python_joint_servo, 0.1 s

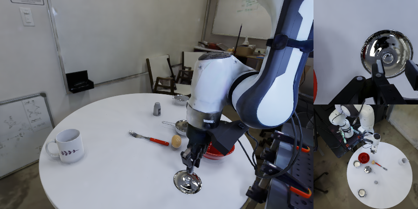R joints 13 30 3 -148 -22 176 42, 384 148 74, -2 1 -100, 9 100 1, 34. Camera 245 532 481, 55 -71 -45, -77 -63 5
arm.servo_j([0.224, 0.516, 0.047, -2.579, -0.377, 3.076, 0.734])
arm.gripper.move(0.034)

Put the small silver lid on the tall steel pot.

arm.servo_j([0.245, 0.510, 0.025, -2.580, -0.387, 3.089, 0.751])
